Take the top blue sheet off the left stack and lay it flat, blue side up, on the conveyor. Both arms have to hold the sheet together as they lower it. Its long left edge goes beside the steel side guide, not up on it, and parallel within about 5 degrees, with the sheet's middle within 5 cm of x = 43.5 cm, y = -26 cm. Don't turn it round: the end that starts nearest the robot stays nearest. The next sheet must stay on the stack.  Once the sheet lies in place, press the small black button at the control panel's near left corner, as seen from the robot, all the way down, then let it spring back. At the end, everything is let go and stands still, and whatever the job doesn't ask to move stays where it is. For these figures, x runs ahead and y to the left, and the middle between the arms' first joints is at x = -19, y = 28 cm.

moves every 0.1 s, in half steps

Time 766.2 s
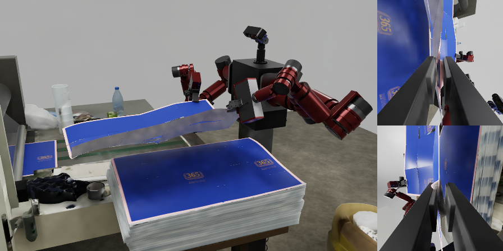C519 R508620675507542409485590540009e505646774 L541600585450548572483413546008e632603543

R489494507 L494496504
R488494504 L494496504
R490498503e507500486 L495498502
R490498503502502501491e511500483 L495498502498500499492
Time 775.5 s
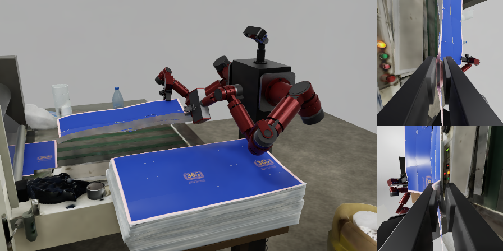C519 R468644763506546412484588545009e507662828 L497630666450551570482415549008e570635580

R495512524502500501491 L493510525498500499492
R494512523 L495510526
R494510521 L495508524
R496510522 L496510522
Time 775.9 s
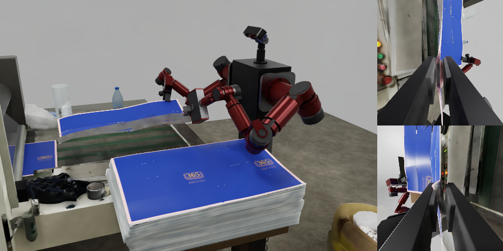C519 R467646768506547412484588545009e508661831 L496632671450552569482416550008e568636585

R495512524 L494510523
R494512523502500501491 L493510525498500499492
R494510523 L495512526
R495510524 L495510526e491512531
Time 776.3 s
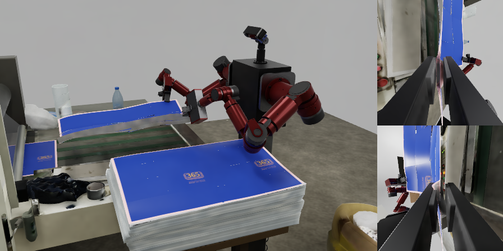C519 R466648773505548412483587546009e509661833 L494635676450553569481416551008e567637589

R497510520 L494510521e491512529
R495512519 L495510524499500497492
R496512522502500501491 L495512524
R495512524 L495508526
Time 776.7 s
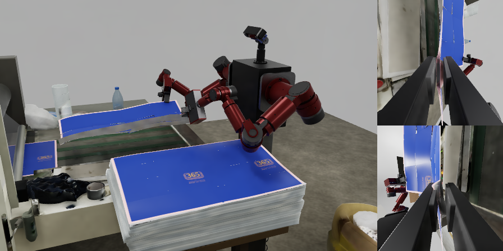C519 R465650777505548412483587547009e510661836 L493637680451554568481417552008e565638594

R495512524 L495510526498500499492
R495512524503500499491 L497512526
R496510522e505494521 L496510522
R496510522e507494522 L496510522
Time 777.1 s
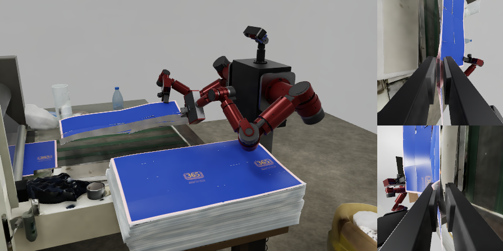C519 R463653783505549413483586547009e511660840 L492639686451555568480417553008e564639598

R497514525504500501491 L497512525498500499492
R498512523 L497512526
R498512523 L497510526498500499492e495508532
R497512525 L497512525e496508533
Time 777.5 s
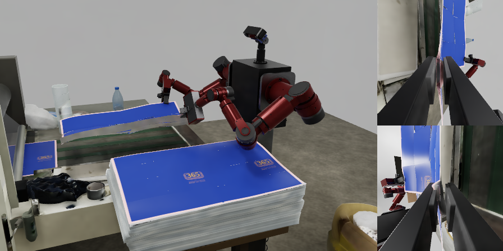C519 R463656788505550414482586549009e512659843 L491642691451556567480418554008e563640604

R498510523 L497510525498502499492
R499512521502500501491 L498510523
R498514523 L497510525
R498512523502500501491 L497512526498500499492
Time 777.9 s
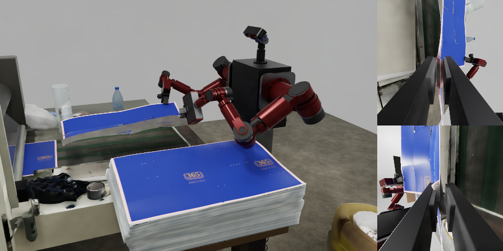C519 R462658792505551414482585549009e513659845 L491643696451557566480419555008e562640608

R498512523 L497514525
R498514523504500501491 L497512525499500497492
R499512521 L498512523
R499512519 L498510523498500499492
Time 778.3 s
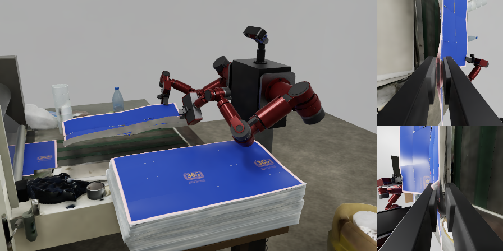C519 R462661797504552415481584551009e514658847 L490647702452558565479420556008e561640613

R499514521 L497512525
R499514521503500499491 L497512525496500499492
R499514521 L497514525
R500514523504500501491 L497512525e500504528
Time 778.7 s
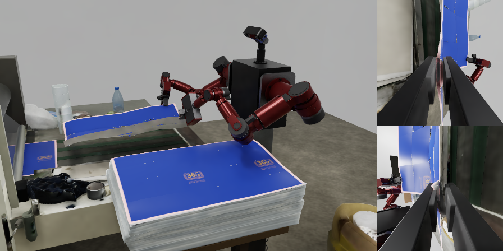C519 R461663801504553415481584552009e515657849 L489649706452560564479421558008e561639617

R499512519 L499512521
R500512517 L500512523498500499492
R501514520502500501491 L500514523496500499492
R501516522 L500514523
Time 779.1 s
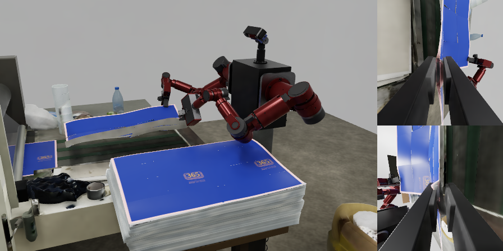C519 R461667806504555417481582553009e517657851 L489652711452561563478422559008e561640622

R501516522504500501491 L497514525498500499492
R501516520 L499516525496500499492
R500514517 L501512522
R500514517503500499491 L499512521498500499492
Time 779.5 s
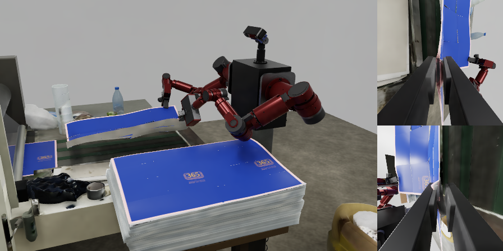C519 R461670810503557418480581555009e518656853 L488655716453563562478424561008e561639627

R501516520504500501491 L500516523496500499492
R501518520504498501491 L502516524
R502518518504500500491 L500514523499500497492
R502516518504500501491 L500516523497500497492
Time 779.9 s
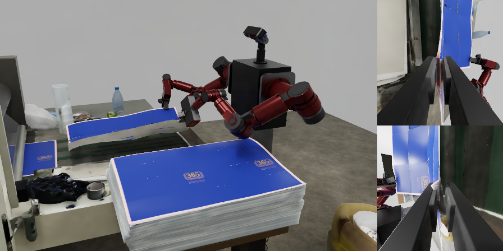C519 R461674814503559419479579557009e519655855 L488659721454565560476425562008e561638631

R504516518 L500514523
R502518518504500501491 L501516522498500499492
R503522516 L501520520496500499492
R505522515504500501491 L501520520
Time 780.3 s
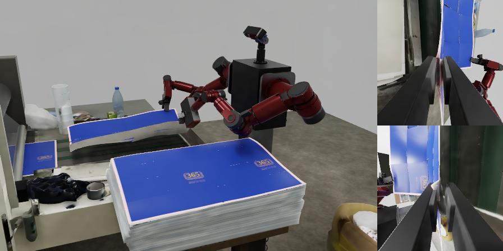C519 R461677817502561420478578559009e520655856 L488662725454566559476427564008e562637635

R503520514 L501520520498500499492e497488509
R503520516504500500491 L501520520496500499492e497484509
R504516512 L500514513
R504518508504500501491 L502516511
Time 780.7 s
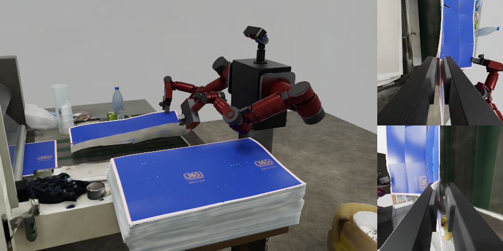C519 R462681820502563422478576561009e522655857 L488666729454568558476428565008e561635638

R504522508 L502524511498500499492
R505524508504498501491 L503526514
R505524508 L503524514498500499492
R505524508502500501491 L503524514496500499492e498488510
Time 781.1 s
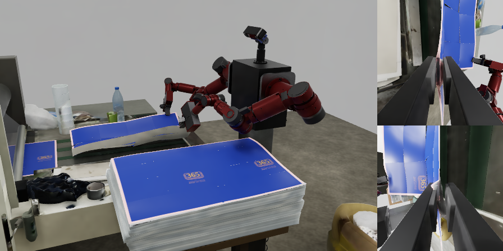C519 R462687822501565424477574563009e524656858 L489672732455569557475429566008e563636641

R505520508504500501491 L504522512e497486508
R504522506 L500520506
R503524503503500499491 L500526506
R505524504 L502528507
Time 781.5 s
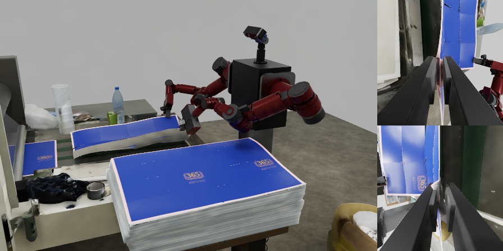C519 R463692824501567426477572565009e525657858 L489677734455569556475430567008e563635642

R504522506502500501491 L504526506
R503520503 L502522505498500499492
R503518503502498501491 L502520505e500492506
R503514503 L502516505
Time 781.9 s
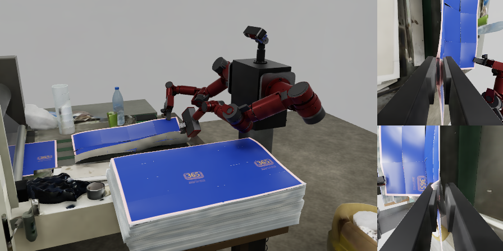C519 R463695825500568426476571566009e526657858 L490681735455570556475430567008e563635643

R502512501 L500516500
R502512501 L500516500
R502512501502500501491 L500514500
R502510501 L502514501
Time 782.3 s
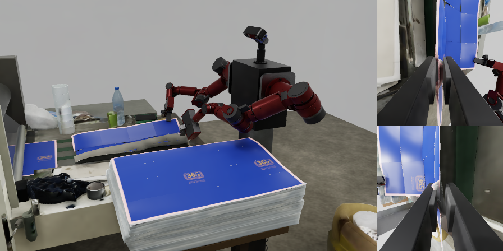C519 R463698825500569427476571566009e527658858 L489684735455570556475430567008e564636644

R502510501 L502512501
R502510501 L502510501
R502508501 L499510502
R502506501 L499510502
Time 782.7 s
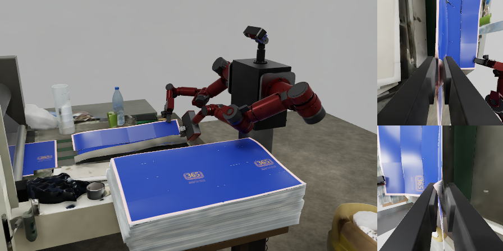C519 R463700826500569427476571567009e527658858 L489686735455570556475430567008e564637645

R503506499 L502508501
R503506499 L502508501
R500504500 L500508500
R500504500 L500506500
